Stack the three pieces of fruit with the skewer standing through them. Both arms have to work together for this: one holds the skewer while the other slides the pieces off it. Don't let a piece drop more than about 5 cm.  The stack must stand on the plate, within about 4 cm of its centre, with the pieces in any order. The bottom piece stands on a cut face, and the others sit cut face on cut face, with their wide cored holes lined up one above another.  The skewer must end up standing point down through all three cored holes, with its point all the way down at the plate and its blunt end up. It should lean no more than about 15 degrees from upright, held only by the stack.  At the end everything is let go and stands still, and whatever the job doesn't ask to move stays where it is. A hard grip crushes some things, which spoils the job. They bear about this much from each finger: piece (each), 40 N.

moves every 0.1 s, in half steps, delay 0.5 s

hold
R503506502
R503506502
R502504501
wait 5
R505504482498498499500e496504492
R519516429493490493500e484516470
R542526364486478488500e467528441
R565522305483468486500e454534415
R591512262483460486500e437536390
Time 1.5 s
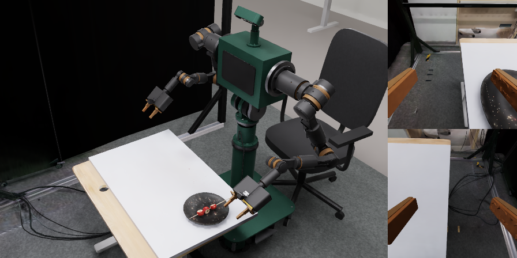C535 R434804724435563457443499582072e532789802 L539802537424539448444500583072e656793616

R620496238483452489500e428528371
R645480236487446491500e422516358
R663468253492444497500e418500350
R669464283498444506500e421482350
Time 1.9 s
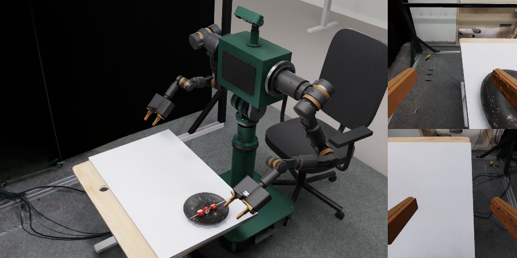C535 R443809697449564442432510572072e525793791 L539802537424539448444500583072e656793616

R663470320503448514500e428466357
R643480360507456519500e436456370
R616492397510462521500e449450386
R585498425510470521500e464452408
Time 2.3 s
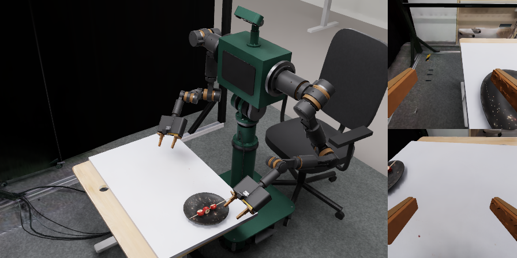C535 R474806640481560422410521539072e510796763 L539802537424539448444500583072e656793616

R555502451507480519500e476460433
R528502473504490512500e484476463
R508500491e495490487
hold
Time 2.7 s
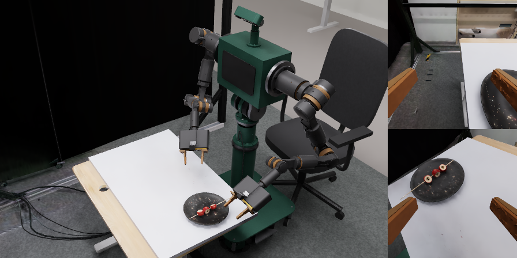C535 R506802608501563422401509506072e497789737 L539802537424539448444500583072e656793616

hold
hold
hold
L502502501e500500500
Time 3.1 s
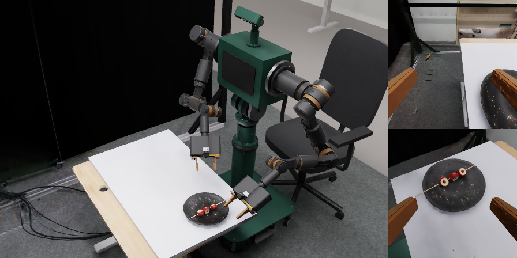C535 R514803602503566425400499496072e492782725 L539802537424539448444500583072e656793616

L503510502501498498500e503498502
L507522504502496497500e506498502
L509530508502494494500e509496504
L513538513503492492500e511496505
L514542519503492492500e514494507
L516546523501492491500e518492510
L517546528500492493500e519492511
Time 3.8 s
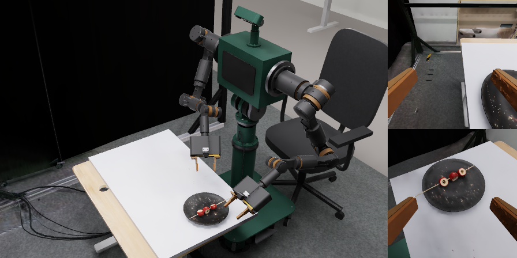C535 R514803602503566425400499496072e492782725 L539804537425540447442500582072e657793616

L517546536499492494500e522490510
L515544542499494494500e522490510
L513540548498496496500e521488512
L512536554497496498500e521488512
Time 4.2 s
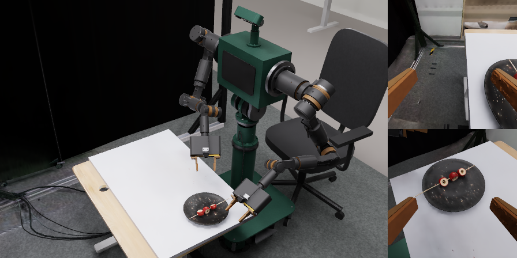C535 R514803602503566425400499496072e492782725 L542812540431545443437503578072e659791617

L510532560497500501500e522488510
L506526567496502502500e522486510
L504522573495502504500e521488512
L501516578497506508500e521486512
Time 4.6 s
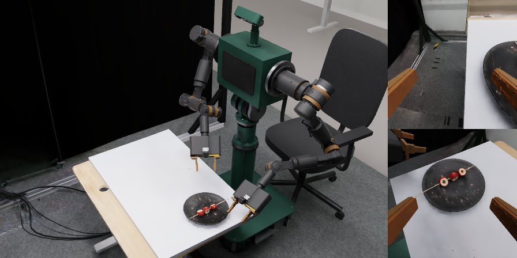C535 R514803602503566425400499496072e492782725 L545821549436546439433506574072e664789619

L502514579500508507500e519486511
L501510578498508506500e518488510
L498508578499510509500e516490508
L499506572502510508500e514490507
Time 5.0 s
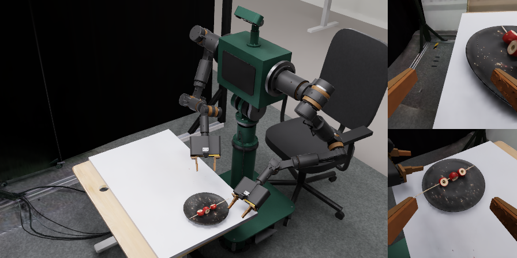C535 R514803602503566425400499496072e492782725 L546827563435543437433507574072e668787622

L502504564501508506500e513490506
L502502554501508506500e510492507
L502502540501506506500e508494503
L501500523e503498502
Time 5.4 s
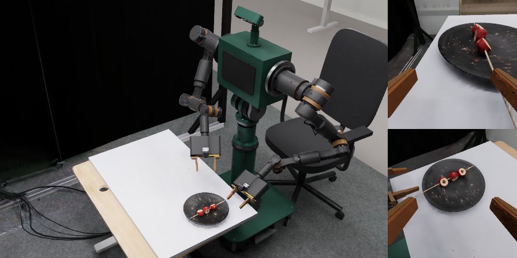C535 R514803602503566425400499496072e492782725 L546828580429537441437503578072e672784624

L499500509e502498501
hold
hold
hold
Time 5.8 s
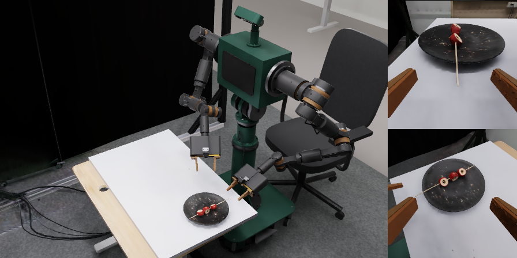C535 R514803602503566425400499496072e492782725 L546829591424534445442500581072e674783625

hold
L495506494500502500460
L487512487500502500460
L486512485500500500460
L486510485500500500465
L491506492500500500477
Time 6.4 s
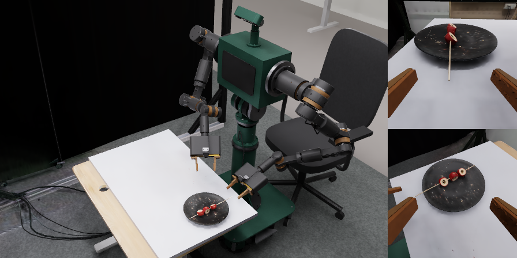C535 R514803602503566425400499496072e492782725 L546829592423534445442500581072e674783625

L491506492500500500488
L489508488
L491506489
L491506492
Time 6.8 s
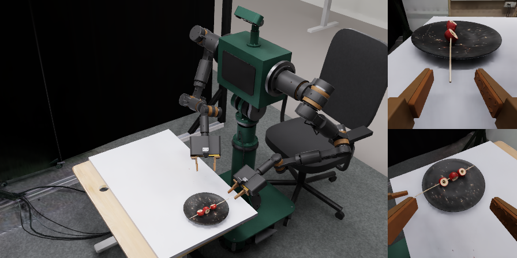C535 R514803602503566425400499496072e492782725 L544832590423535446443500582028e672784623

L491506492
L491506492
L493506493
L498502496500502500483
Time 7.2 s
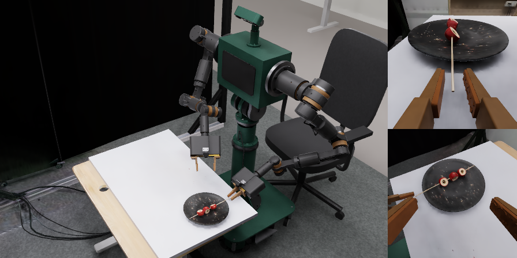C535 R514803602503566425400499496072e492782725 L542833588423535446443500582017e670786622

L498500499500502500484
L500500500500500500493
hold
hold
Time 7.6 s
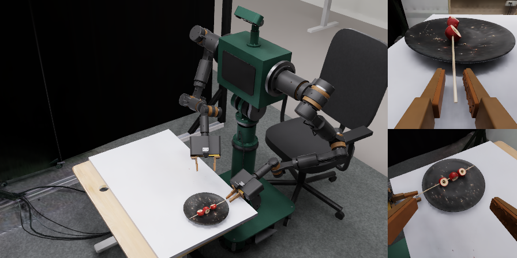C535 R514803602503566425400499496072e492782725 L540834586423535446443500582016e669787621

hold
L500488500
L500478500
L500476500
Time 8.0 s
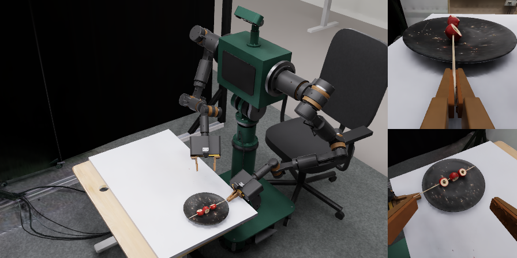C535 R514803602503566425400499496072e492782725 L540835586423535447443500582001e669787621

L500474500
L502486501
hold
hold
hold
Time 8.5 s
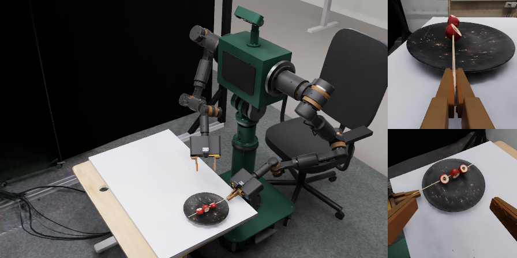C535 R514803602503566425400499496072e492782725 L540830585423534446443500582001e669786622

R503506495497496501495 L502498489501508498500
R503512488496492502495 L506496480502518497500
R505514486496492502493e458482494 L509494477502520497500
R505514486495494504493e450478492 L509496477502520497500
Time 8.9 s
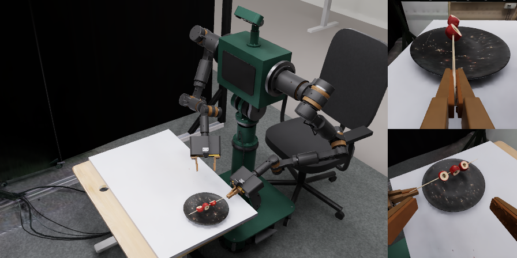C535 R514803602503566425400499496072e491782725 L540828585423534446443500582001e671785621

R499514487496492507493 L510496475502520497500
R502514487495492504493 L510494475501520496500
R502514487496492502493 L509494477499522497500
R503514488496492502493e463478490 L509496477502522497500
R502512487495492504493e460474487 L510496475501520496500
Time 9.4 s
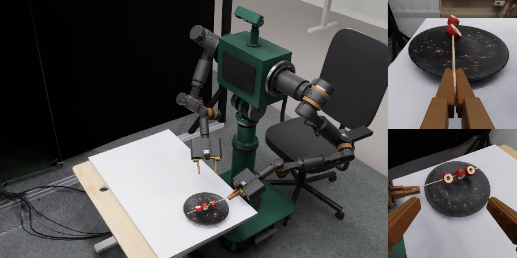C535 R516805598506563423400498491063e488780725 L541828582417538459456499590001e676784612

R499514487497492505495 L507494476499520497500
R502514487495492504500 L508496474502520497500
R505514486495492504500 L510496475502522497500
R505514486496492502500e477480487 L509496477501522496500
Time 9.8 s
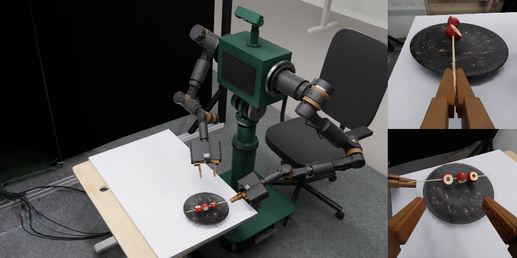C535 R517808595510560421401496484054e483778724 L543828577413541474470498596001e681779596

R505514486496492502500e474476485 L508496474501520496500
R499514487495492504500 L508496474501520496500
R502514487495494504500 L509496472501518496500
R503514488495494504500 L508494474502520497500
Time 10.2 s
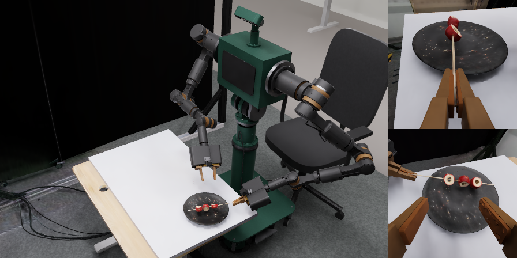C535 R518811592513558420403493478050e479775722 L545826572410543489487497599001e683773579

R505514486496492502500e488482485 L508496474502520497500
R505514486496492502500e485478483 L509496472499518497500
R502514487495492504500 L508494474501520498500
R502514487495492504500 L508494474502520497500
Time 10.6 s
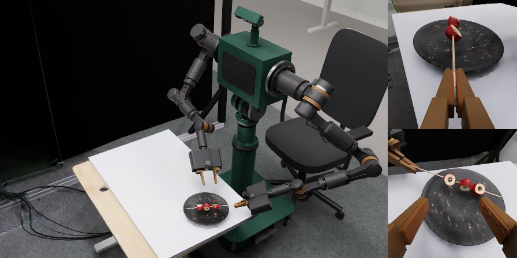C535 R518814589517555418404490473049e476772720 L547826567411546504502496600001e683768569

R505514486495492504500 L507496471501518496500
R505514486496492502500 L506496473501520496500
R503514488496492502500 L505494475502520497500
R500508493 L502496482500510500500
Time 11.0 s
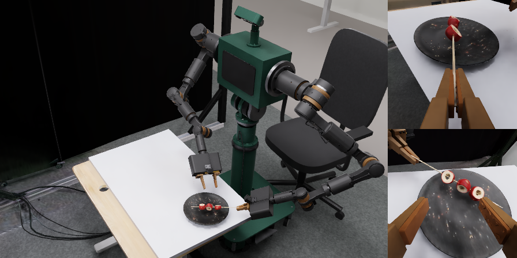C535 R520817586521552418406488468050e476770717 L549825563414548520518493598001e682765563

R502508494498496503500 L503498485498510499500
R504508491498494503500 L506498485502514497500
R503508492499496502500 L503496481501512498500
R503508492497496501500 L503496485501512498500
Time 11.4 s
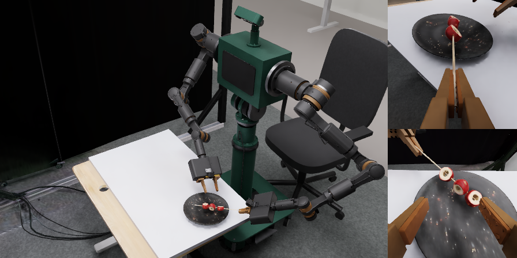C535 R521820583526550417409484462049e477769715 L551824558420550534533490594001e678763556

R504508491 L503496485501510498500
R501506491499498502500 L503496485499510497500
R502504494 L503498488499510497500
R502504494 L502498489500508500500
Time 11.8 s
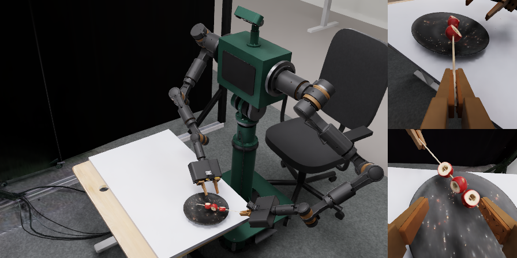C535 R521821582528549417410482460049e478768713 L552824554424551540541489591001e675761551

R503504492 L502498489500506500500
R502504494 L502498489501506498500
R502504497 L501498491501506498500
R502502497499498502500 L500498493500506500500
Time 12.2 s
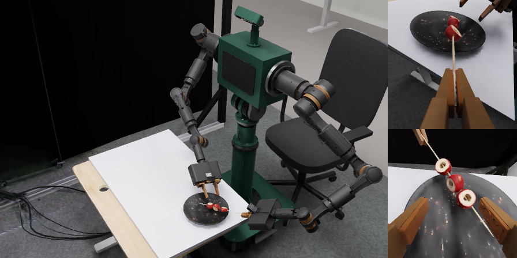C535 R522823580529548417411482458049e480767712 L553823552428552547548487587001e672760546

R502502497 L500498493500506500500
R502504497 L502498494
R501502496 L502498494500504500500
R501502496 L502500494
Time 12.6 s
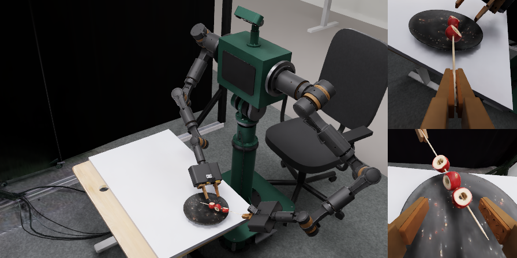C535 R522823579529548417411481458049e481767711 L553823550431552551552486584001e669759544

R502502497 L500498493500504500500
R502502497 L503500495501506498500
R502502497 L502498494
R502502497 L500498493498504499500
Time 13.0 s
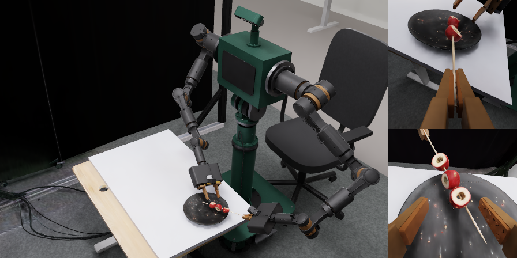C535 R523824578529548417412481457049e482766710 L554823549433552554555486582001e667758542

R501502496 L501500496500506500500
R499502497 L500498493500506500500
R501502498 L500498493
hold
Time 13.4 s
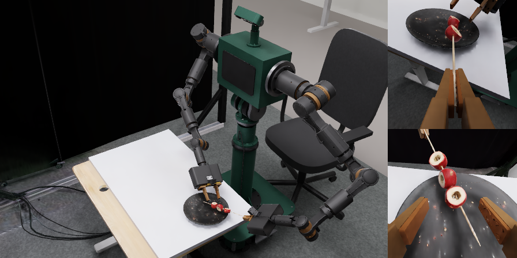C535 R523824577529548417412481457049e483766709 L554822548435552556558485580001e665758540

hold
hold
hold
R503506492498500499495
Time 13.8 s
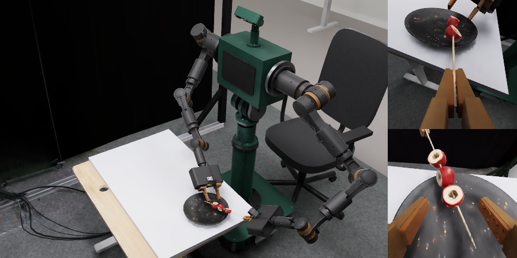C535 R523825577529548417412480457049e484766708 L554822546438552558560485578001e664757539

R506510485498500499495
R506510485500500500493
R506510485500500500494
R506510485
R506510485
R505506489498500499495
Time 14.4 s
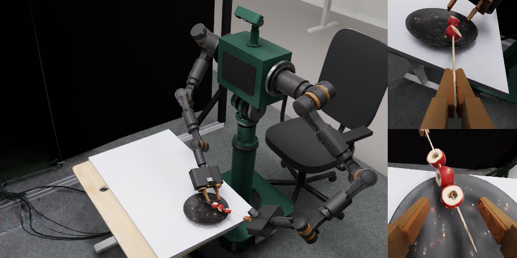C535 R524826575530547417412481458046e487766707 L554822546438552558561485578001e663757538

R503502495498500499495
R501502498500500500493
R501502498500500500493
R501500498500500500493
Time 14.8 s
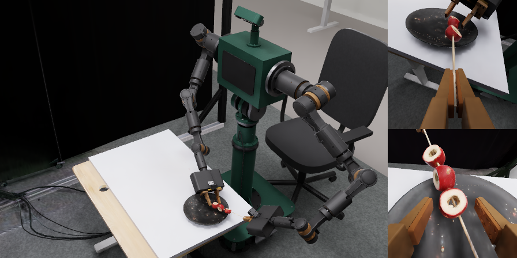C535 R525828571530547417411481458041e493764703 L554822546438552558561485578001e663757538

R500500500500500500493
R494502505500500500493 L509498494
R485504512500500500495 L516496487
R485504514500500500495 L517496485
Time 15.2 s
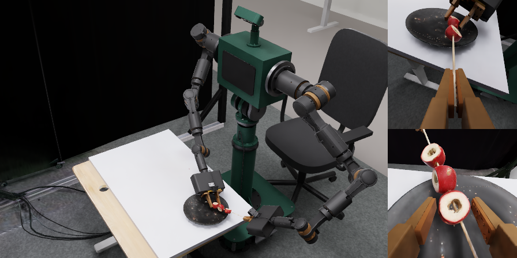C535 R525829571530546417411481458032e496764702 L554822546438552558561485578001e663757538

R480508515502500501506 L518496484
R477508516 L518498484
R475508515 L518498484
R478506514 L518496484
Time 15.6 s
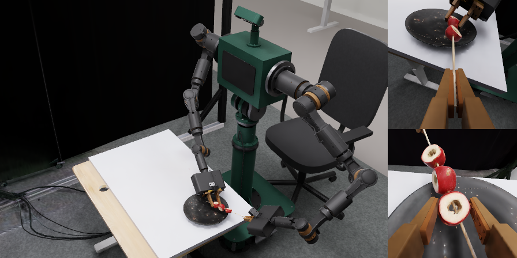C535 R526828571532545417411483457029e494764703 L556821546438552559562486577001e664756538

R481504514 L518496484
R485506512509512497500 L510498490512498489500
R488508507516524494500 L501500496526494479500
R494504505517526492500 L495500494526494479500
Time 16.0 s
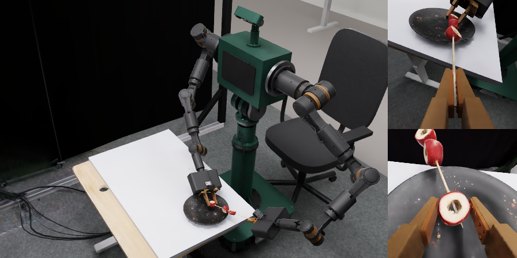C535 R521830575531547417411482457029e489766706 L560820542438552559561486578001e665755538

R496504507520526492500 L495500494525494478500
R495502504520524492500e500482483 L493498493526494479500
R496502502517524492500e503478478 L493498493526494479500
R492502504518526495500 L492498494526492479500
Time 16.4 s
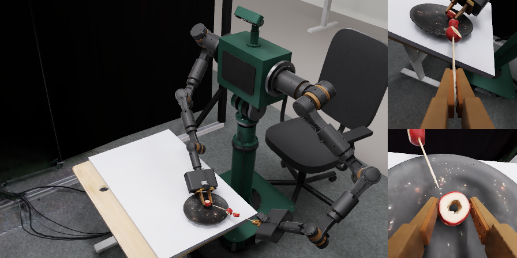C535 R516832577523552418408486465029e486766708 L562821540441551562557472577001e663753536

R494504505519526493500 L493498496526492479500
R501506503512514496500 L495500497526494479500
R501506498504504498500 L495500494526494479500
R499504497 L492498494526494479500
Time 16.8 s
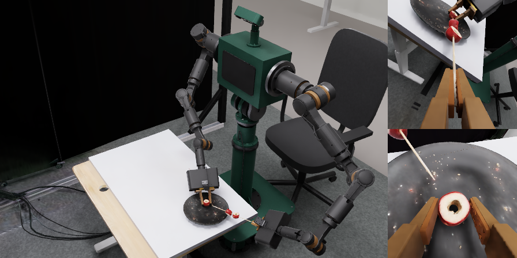C535 R514833579510563423401496483029e488765706 L562821539446547570547448571001e656753531

L493498496526494479500
R502500501500500500520 L493500496525492478500
R502500501500500500520 L493500496525492478500
R501488496500500500512 L495488497526494479500
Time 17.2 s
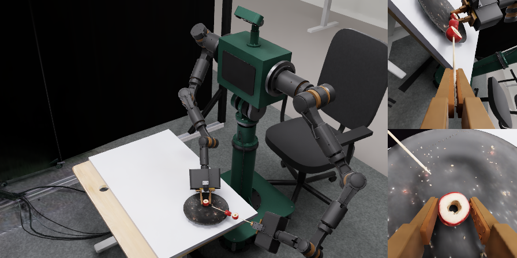C535 R514834579503570429400500495029e490763703 L562821538450541576532427560001e648754529

R500478493 L493478496526494479500
R498474492 L493478496526494479500
R500474493 L493478496526492479500
R501486496 L495488497515496488500
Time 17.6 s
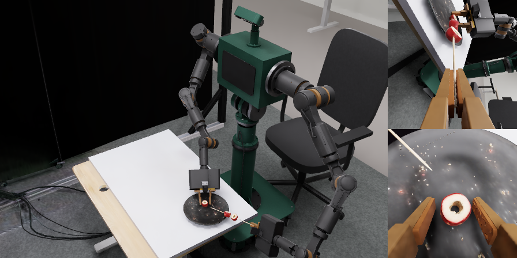C535 R514834579503570429400500495047e490762703 L561821537452533581515412545001e640756528

R501496498
hold
hold
hold
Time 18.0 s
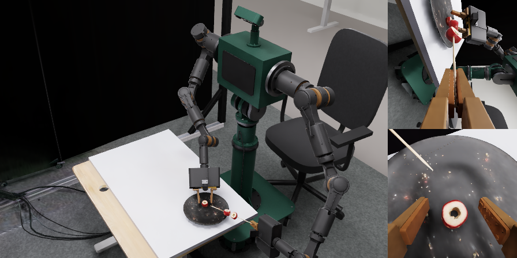C535 R514830578503570429400500496049e490761702 L560816536452524585497403525001e634757528

R502498497499498502500e500500500
R502494489492488504500e493500503
R507488483484476506500e484500506
R508486481478470507500e480500508
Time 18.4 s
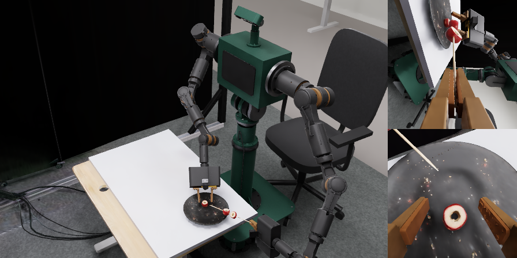C535 R514829578503570429400500495049e489760701 L560816536452523585496403524001e632757527

R507482483476466510500e480500508
R508480488475466512500e477500509
R508480496477470509500e480500508
R504486501483476508500e483500508
R503490502489488505500e489500505
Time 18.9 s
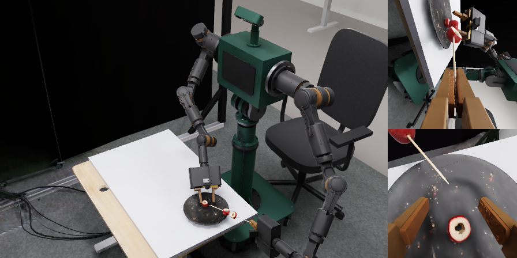C535 R517826574514562422402495479049e487760702 L560816536452523585496403524001e632757527

R501498503e497504505
hold
hold
hold
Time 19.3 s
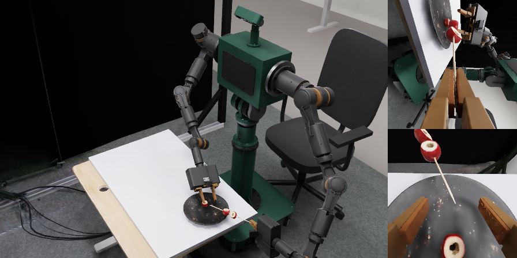C535 R519821572528549418411483459049e483760704 L560816536452523585496403524001e632757527

hold
L469510527e497518512
L410526576e479550534
L398520583e471554539
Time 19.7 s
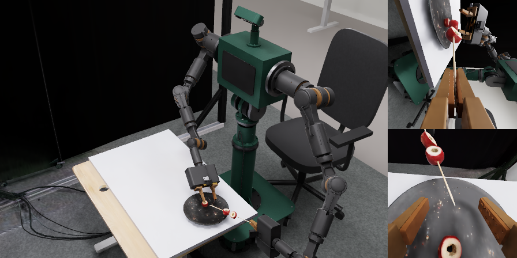C535 R519821573529548417411481458049e482760704 L560816536452523585496403524001e632758528

L450504541e484528520
L490498508
hold
hold
hold
